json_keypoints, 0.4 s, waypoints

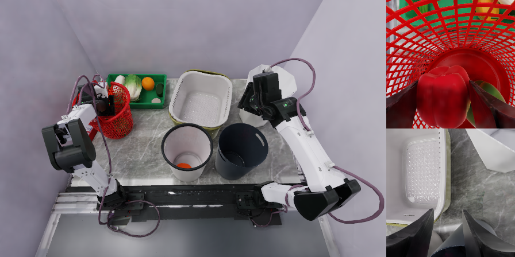R 328 -225 304, 78 -4 -63, -24 -94 -25, 41. L 435 437 108, 68 12 -73, 7 -99 -9, 68. Camera -124 6 864, 51 -2 -86, -1 -100 2
{"right": {"points": [234.3, -220.9, 378.8, 335.4, -196.5, 311.4, 320.4, -253.8, 296.0]}, "left": {"points": [354.1, 422.8, 194.7, 438.6, 393.5, 103.5, 432.1, 480.5, 111.6]}}

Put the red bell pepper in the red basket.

{"right": {"points": [234.2, -221.1, 378.7, 335.4, -196.1, 311.6, 320.3, -254.2, 295.9]}, "left": {"points": [356.0, 424.5, 177.7, 436.5, 413.5, 86.3, 433.6, 461.4, 90.6]}}
